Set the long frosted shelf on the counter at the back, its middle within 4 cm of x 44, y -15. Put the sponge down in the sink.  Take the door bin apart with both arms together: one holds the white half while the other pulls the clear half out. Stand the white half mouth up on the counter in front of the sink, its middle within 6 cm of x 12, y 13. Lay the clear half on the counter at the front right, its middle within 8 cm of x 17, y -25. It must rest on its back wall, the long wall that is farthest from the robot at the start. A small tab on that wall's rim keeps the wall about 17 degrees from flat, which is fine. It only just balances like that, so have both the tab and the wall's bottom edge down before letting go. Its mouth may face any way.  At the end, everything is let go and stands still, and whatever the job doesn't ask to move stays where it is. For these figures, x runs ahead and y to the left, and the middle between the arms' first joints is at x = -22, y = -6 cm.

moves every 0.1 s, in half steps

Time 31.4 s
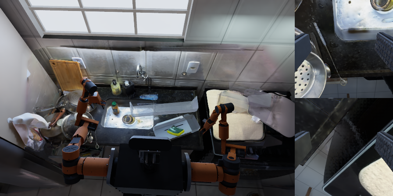C557 R606822379503600498579499561073e626796336 L406791414501600501600499492072e385772377

R496478507504510505466
R488456510506520513466 L506502498
R466444525503540516473 L506502498
R444442538499558517493
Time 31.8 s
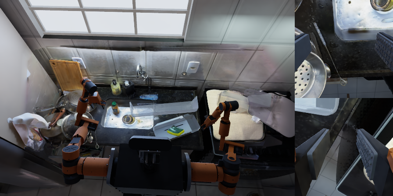C557 R602813384495600502591504540034e622793342 L406791414501600501600499492072e385772377

R422460546491566513505e430474565
R411482550482570510500e420476560
R407492551480568508500
R404494550479568506500
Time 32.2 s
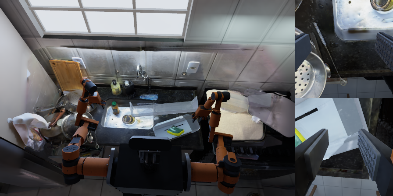C557 R585809395487599496598512486037e604788354 L406791414501600501600499492072e385772377

R404496550479568506500
R404496550479570506500
R404494550479570506500
R404494550481570506500
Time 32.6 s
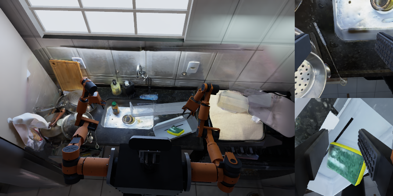C557 R566808407479597491575510435037e585781361 L406791414501600501600499492072e385772377

R404494548481570506500
R404494548480568508500
R408494547480564508500
R411496545481564506500
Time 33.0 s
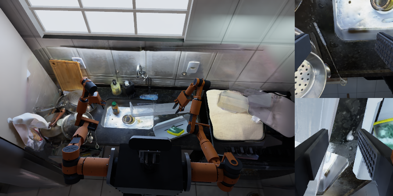C557 R548807418470595491530500405037e570774364 L406791414501600501600499492072e385772377

R427496535485550505500
R444496523489534505500e483484505
R470498511495518504500e501496502
R492500500
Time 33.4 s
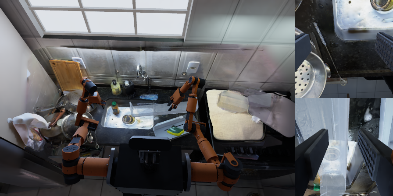C557 R538806423465593492509495400037e565770365 L406791414501600501600499492072e385772377

R496502495
R494502495
R496502495
R496500495
R497500497
hold
R492518494
R489536491498498499500
R486548488
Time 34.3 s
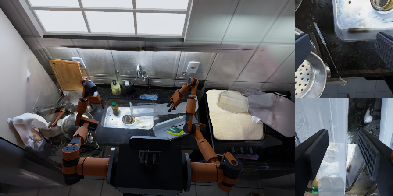C557 R537811422465593491509494401037e565773363 L406791414501600501600499492072e385772377

R482552489
R480554489e506534479
R481554491e511532482
R484546494
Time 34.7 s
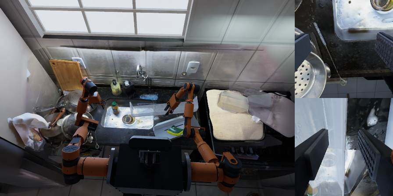C557 R533822420465593491510494401037e565778359 L406791414501600501600499492072e385772377

R488536495
R491518497
R496504499
hold
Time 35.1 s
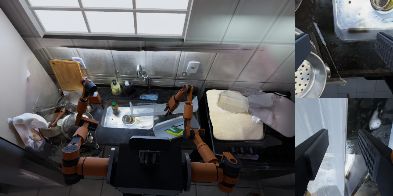C557 R532825420466593491509494401037e564780358 L406791414501600501600499492072e385772377

hold
hold
R500500500500500500464
R500500500500498500464
R500500500500498500474
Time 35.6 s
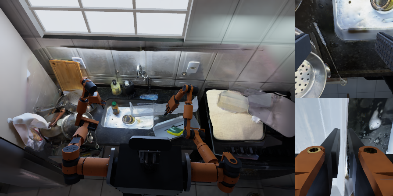C557 R532825420466593491509494401006e564780358 L406791414501600501600499492072e385772377

R500500500500500500494
R500500500500500500495
R500500500500500500495
R500500500500500500495
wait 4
R502480506
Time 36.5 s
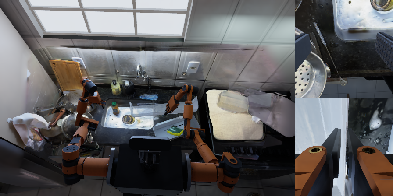C557 R532825420466593491510494401006e565779358 L406791414501600501600499492072e385772377

R502460512
R501468539502506499496
R504482563500510500496
R505492572501510502496e530450543
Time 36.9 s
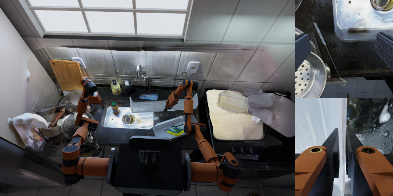C557 R532820428465593492505493400005e566772364 L406791414501600501600499492072e385772377

R505498574501510502496e534448542
R506512555502506499496
R504522534502504499496
R500524515
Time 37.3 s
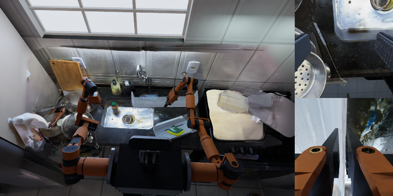C557 R533824438465593494501494400005e571766369 L406791414501600501600499492072e385772377

R499518504
R500510500
hold
hold
hold
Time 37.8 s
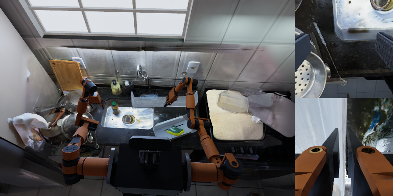C557 R533824439465593495500494400005e571766369 L406791414501600501600499492072e385772377

R500500500500500500536 L525504501499514496483
R500500500500500500536 L551510501496528493483
R509478503500498500531 L584516502492546488487
R518456503500498500512 L605520502491558484500e508484514
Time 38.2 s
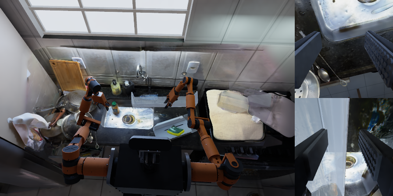C557 R533824438465593494501494400038e571765369 L415794414506600497596493472052e389772378

R542438494505484496500 L620522502490564480500e513478517
R562432483511470495500 L624522502488568481500
R569458471517456493500 L627522497492568481500
R570486460519446492500 L628522495496568480500
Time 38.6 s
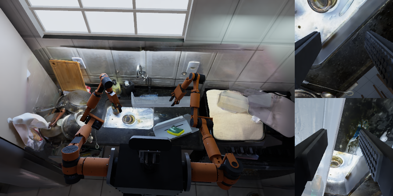C557 R546811434470595495529504404039e576766370 L445799414516597482563477426052e396768382

R568504456520444490500 L627524485503566476500
R566510457520444490500 L624522475511564474500
R564512456518444490500 L620522462520560471500
R566512455520444490500 L619522452526556469500
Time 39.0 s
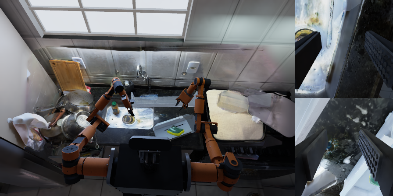C557 R560812425479598498567513427039e584776365 L471804409527595483516479404052e405772380

R566512455520444490500 L614522443533554465500
R566512455518444490500 L610522436538552461500
R566512457520444490500 L608524430540548459500
R566512457520444490500 L606522428542548458500
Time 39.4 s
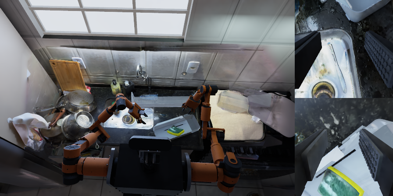C557 R573814416486599506593516465039e597786358 L496807395550587496474510404052e406787369

R566512455520444490500 L604522429542548458500
R566510455520444490500 L606522428540546459500
R566512455518444490500 L599520433537542462500
R566512457518444490500 L591518435533540465500
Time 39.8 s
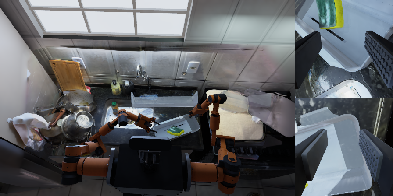C557 R585816408488598514599511505039e611792349 L515811382570571498454544423052e404800355

R557510462516452491500 L569514450525532474500
R547508469515462493500 L550512464518522482500e511528455
R526504484508480498500 L525506484510510491500e514518471
R509502495 L508500493
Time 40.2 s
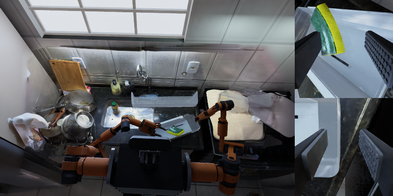C557 R595818401489597520594504533039e624795339 L526814374579561494449560439052e405806346

Re492504500
hold
hold
hold
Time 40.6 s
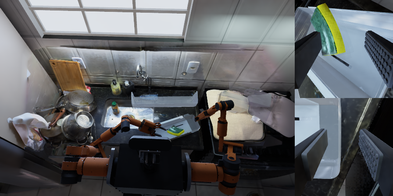C557 R595817402489597521594504533039e623795339 L526814374579561495449560439052e406807344

hold
L517512509499480498500
L537526520498460499500
L553536517497454497500
L562540525499450496500e594536374
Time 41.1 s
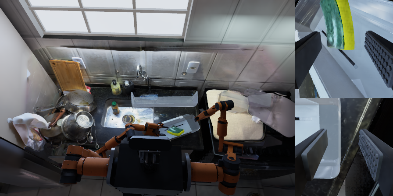C557 R595817402489597521594504533039e623795339 L532818379579560514466561428052e413812333

L565544520499470498500e577516416
L565544514500492500500
L550534514
L537528512
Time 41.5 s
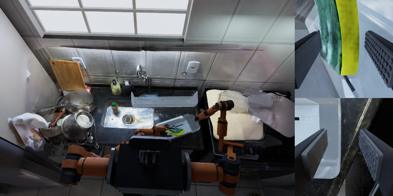C557 R595817402489597521594504533039e623795339 L546829382576560523476560424052e426813322

L521514506
L505504503
hold
hold
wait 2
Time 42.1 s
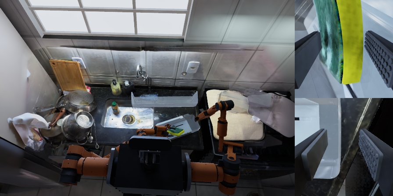C557 R595817402489597521594504533039e623795339 L547830383576560523476560424052e427813323

L500500500500500500460
L500500500500500500460
L500500500500500500466
L499500498500500500485
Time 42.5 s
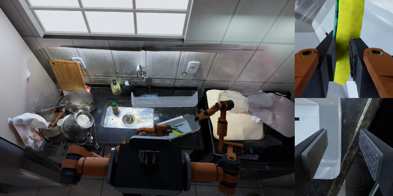C557 R595817402489597521594504533039e623795339 L549827385577558525477562425012e428813323

hold
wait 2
L501500502500500500504
L501496504
L502494508
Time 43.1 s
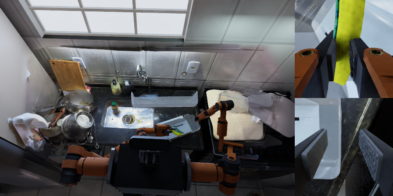C557 R595817402489597521594504533039e623795339 L548827385577558525477562425012e428813323

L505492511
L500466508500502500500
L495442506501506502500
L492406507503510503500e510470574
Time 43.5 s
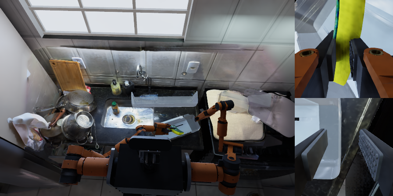C557 R595817402489597521594504533039e623795339 L547821385576561522473560425012e429810330

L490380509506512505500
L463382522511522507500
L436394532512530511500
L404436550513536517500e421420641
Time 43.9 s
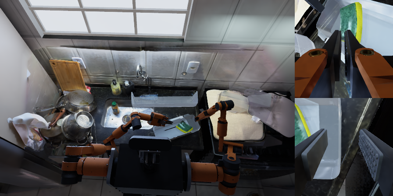C557 R595817402489597521594504533039e623795339 L540800388576564514460562433004e429800350

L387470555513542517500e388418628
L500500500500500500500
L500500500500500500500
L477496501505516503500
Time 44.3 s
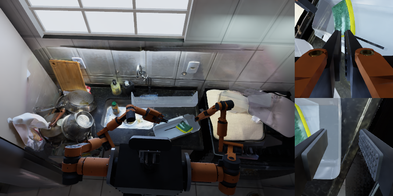C557 R595817402489597521594504533039e623795339 L529797393573568505446562443004e418793362

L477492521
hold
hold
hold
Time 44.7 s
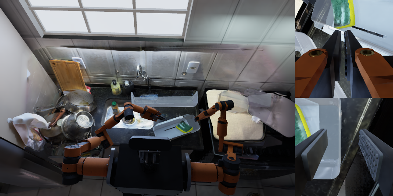C557 R595817402489597521594504533039e623795339 L527797395572569506445562444004e416792364

L522508496502500491540
L540520488502498485540
L559534480501498477530
L573540478502498470511
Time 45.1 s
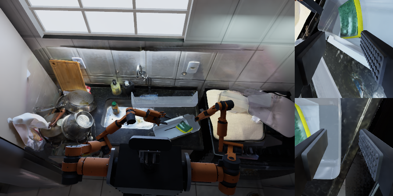C557 R595817402489597521594504533039e623795339 L537802392581558507455570444043e417799354

L578546474499496469500
L578544474501496468500
L571550479501496475500
L566556482500496479500
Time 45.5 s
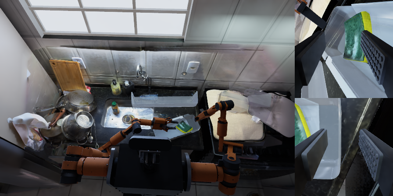C557 R595817402489597521594504533039e623795339 L553812388591540510471578444043e420809338

L549550489500498487500e508512470
L532546495498500494500e503504491
L518536499
L515530500
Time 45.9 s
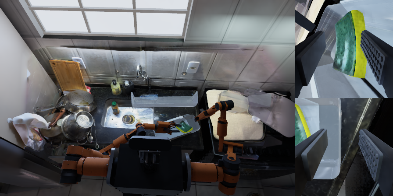C557 R595817402489597521594504533039e623795339 L559821386593537510474579444043e421810334

L509514502
L502504501
hold
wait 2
L504510499499498498500
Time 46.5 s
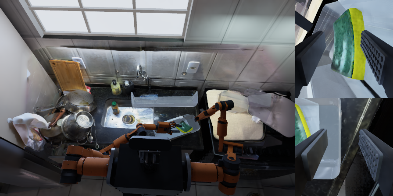C557 R595817402489597521594504533039e623795339 L560823386593537510474579444043e422810334

L508522498
L511526497497500497500
L513524496
L520518498
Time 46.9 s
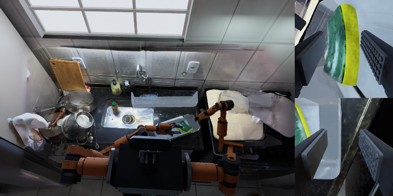C557 R595817402489597521594504533039e623795339 L563827386593535510477579443043e423810333

L526512503
L524506503
L520504502
L518502503
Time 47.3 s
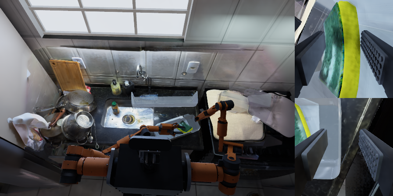C557 R595817402489597521594504533039e623795339 L567829386593535510477579443043e426810334

L516502504
L509500503
hold
hold
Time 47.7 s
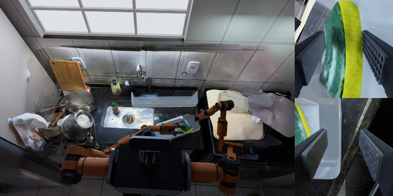C557 R595817402489597521594504533039e623795339 L569829387593535510477579443043e428809334

hold
L500498500498500501467
L500498500498500501467
L499488504500500500476
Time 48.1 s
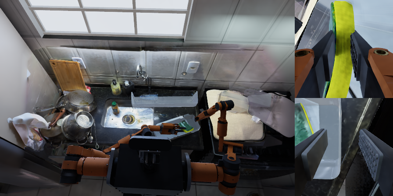C557 R595817402489597521594504533039e623795339 L569828387594534510477579443015e428809334

L497482505500500500495
L497478505
L500476506
L499468502
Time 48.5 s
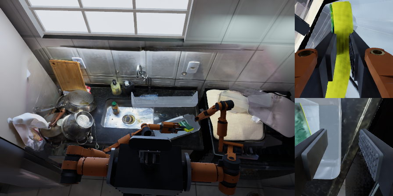C557 R595817402489597521594504533039e623795339 L569825387593534509477579442013e428808335

L497460497
L487450491
L478442488e483502507
L476444489e480502510
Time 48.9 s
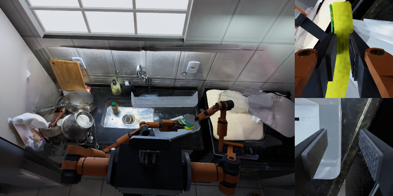C557 R595817402489597521594504533039e623795339 L567812386594533510479579442013e428808336

L474454489
L484472496
L496494499
hold
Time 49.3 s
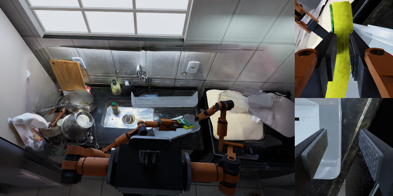C557 R595817402489597521594504533039e623795339 L564806385594533510478579442013e426808337

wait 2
L483486505497498503500
L464476511495498506500
L439464520493496511500
L418460527488494516500
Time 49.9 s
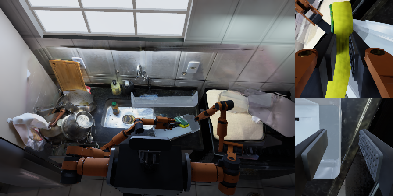C557 R595817402489597520594504533039e623795339 L554802387591540510474574438013e423806341

L403464533486494523500
L394474536485494525500e449458582
L389484540483492526500e442452584
L385494541481492529500
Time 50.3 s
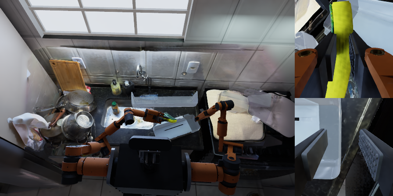C557 R595817402489597520594504533039e623795339 L532797395581558508466559427013e414798356

L387494540481492529500
L387494540481492529500
L386494538481492529500
L386494538481492529500
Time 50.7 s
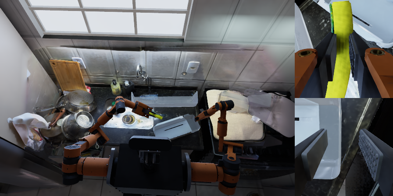C557 R595817402489597520594504533039e623795339 L508797403567574503460539417013e405787369

L387498540480492529500
L389502540480492529500
L398530535481492527500
L409558531483492526500
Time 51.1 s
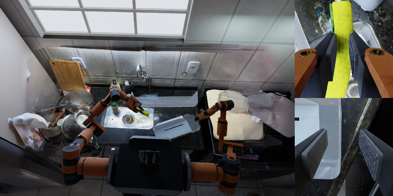C557 R595817402489597520594504533039e623795339 L485801411550586495459518410013e397777376

L442588522487494521500
L471606513491496513500
L489618503494496508500
L500618500495498506500
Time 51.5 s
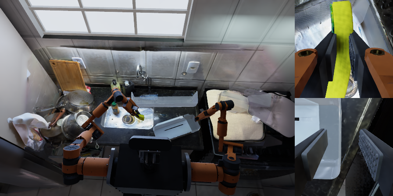C557 R595817402489597520594504533039e623795339 L479820413543590491460510409013e395781374

L502614499495498504500
L502610499495498506500
L502588499
L502566499
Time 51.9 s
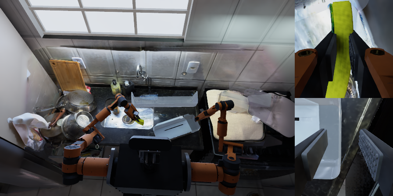C557 R595817402489597520594504533039e623795339 L478843414539591489461505408013e396787368

L502548499499500502500
L502534499
L502516499
L500504500
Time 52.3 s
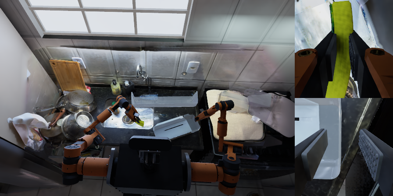C557 R595817402489597520594504533039e623795339 L479850414538592488461504408013e397789367

hold
hold
L500500500500500500530
L499500498500500500530
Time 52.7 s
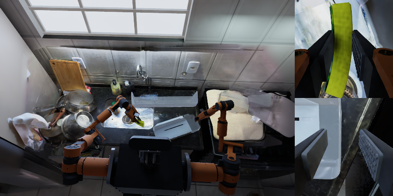C557 R595817402489597520594504533039e623795339 L479850414538592488461504408020e397789367

L500500500500500500522
L500500500500498500505
hold
hold
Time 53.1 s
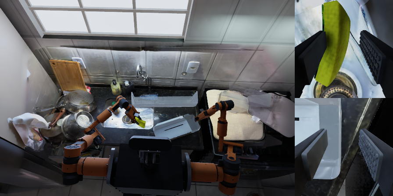C557 R595817402489597520594504533039e623795339 L479850414538592489461505408041e397788367

hold
L490478503
L481454506
L480424504501506502500
L476402505503512503500
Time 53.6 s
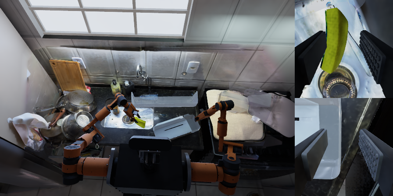C557 R595817402489597520594504533039e623795339 L476838414537592488458505409041e396784371

L490386501507520504500
L500384494508528506500
L527398471511538507500
L547416446514544511500
